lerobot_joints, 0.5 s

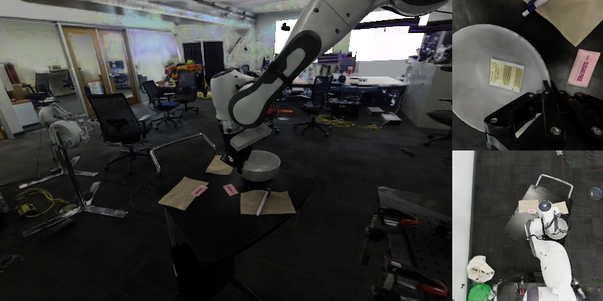R joints -10 39 5 -98 -17 133 35, 648 -97 54, -9 -15 -98, 49 85 -17, 4. Camera 378 542 455, 41 -81 -42, -90 -43 -4
{"j1.pos": -10.0, "j2.pos": 39.3, "j3.pos": 4.6, "j4.pos": -97.9, "j5.pos": -17.2, "j6.pos": 132.7, "j7.pos": 34.9, "grip.pos": 4}

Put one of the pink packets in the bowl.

{"j1.pos": -10.0, "j2.pos": 37.2, "j3.pos": 5.1, "j4.pos": -98.2, "j5.pos": -16.9, "j6.pos": 131.0, "j7.pos": 33.9, "grip.pos": 63}
